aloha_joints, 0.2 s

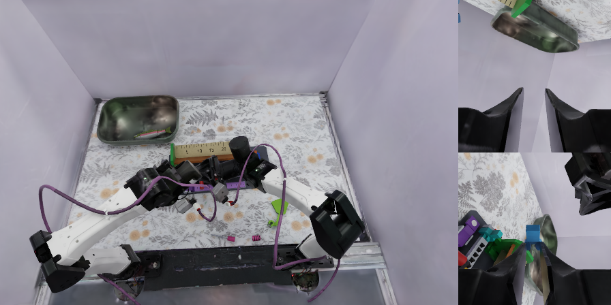R joints 38 90 58 6 -60 -91, 255 65 217, -20 95 -24, 33 29 90, 19. L joints -54 79 80 -75 -37 92, 261 167 263, 61 18 -77, -55 80 -25, 26. Camera -81 -27 966, 48 -3 -88, -4 -100 1
[-0.945, 1.375, 1.396, -1.313, -0.643, 1.612, 0.28, 0.669, 1.579, 1.012, 0.099, -1.052, -1.590, 0.20]

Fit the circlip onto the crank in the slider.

[-1.078, 1.381, 1.416, -1.338, -0.657, 1.598, 0.27, 0.672, 1.577, 1.012, 0.093, -1.050, -1.593, 0.00]
